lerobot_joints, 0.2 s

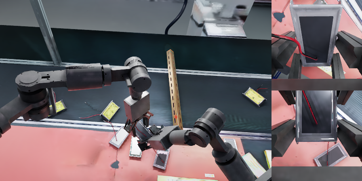R joints 129 -88 -112 -102 23 96 9, 414 -54 175, 40 39 -83, 70 -72 0, 58. L joints 5 100 -5 -45 -91 79 -115, 447 -22 185, -8 -9 -99, 70 -72 1, 58. Camera -18 -23 998, 64 3 -77, 7 -100 2
{"right_j1.pos": 128.9, "right_j2.pos": -87.7, "right_j3.pos": -112.3, "right_j4.pos": -101.9, "right_j5.pos": 22.7, "right_j6.pos": 95.8, "right_j7.pos": 8.9, "right_grip.pos": 78, "left_j1.pos": 4.8, "left_j2.pos": 99.7, "left_j3.pos": -5.4, "left_j4.pos": -44.8, "left_j5.pos": -90.7, "left_j6.pos": 79.5, "left_j7.pos": -115.3, "left_grip.pos": 79}

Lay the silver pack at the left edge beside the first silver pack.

{"right_j1.pos": 128.9, "right_j2.pos": -87.7, "right_j3.pos": -112.3, "right_j4.pos": -101.9, "right_j5.pos": 22.7, "right_j6.pos": 95.9, "right_j7.pos": 8.9, "right_grip.pos": 61, "left_j1.pos": 4.8, "left_j2.pos": 99.5, "left_j3.pos": -5.4, "left_j4.pos": -45.1, "left_j5.pos": -90.7, "left_j6.pos": 79.4, "left_j7.pos": -115.5, "left_grip.pos": 100}
